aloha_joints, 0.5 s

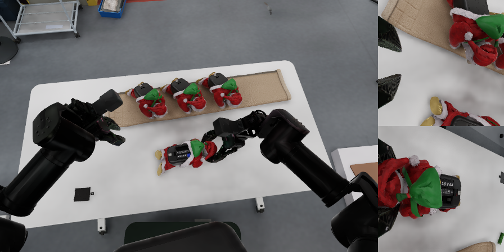R joints -44 -41 58 -86 -9 13 66, 434 -81 60, -12 63 -77, 98 20 1, 48. L joints -38 42 -39 -108 -14 72 -73, 485 221 110, 17 -31 -94, -86 -51 1, 39. Camera 152 -10 922, 41 -2 -91, -1 -100 1
[-0.667, 0.734, -0.679, -1.881, -0.242, 1.264, -1.268, 0.42, -0.771, -0.715, 1.011, -1.506, -0.154, 0.224, 1.156, 0.51]

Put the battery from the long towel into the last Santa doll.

[-0.645, 0.730, -0.580, -1.733, -0.240, 1.300, -1.206, 0.42, -0.771, -0.715, 1.011, -1.506, -0.154, 0.224, 1.156, 0.04]
